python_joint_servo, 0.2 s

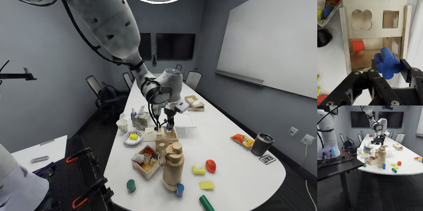R joints -26 32 16 -118 8 157 21, 620 -94 204, 18 16 -97, 66 72 23, 43. Camera 221 -412 597, 62 64 -45, 72 -70 -1
arm.servo_j([-0.462, 0.552, 0.275, -2.058, 0.132, 2.740, 0.366])
arm.gripper.move(0.043)

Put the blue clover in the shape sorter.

arm.servo_j([-0.458, 0.553, 0.264, -2.039, 0.109, 2.697, 0.350])
arm.gripper.move(0.003)
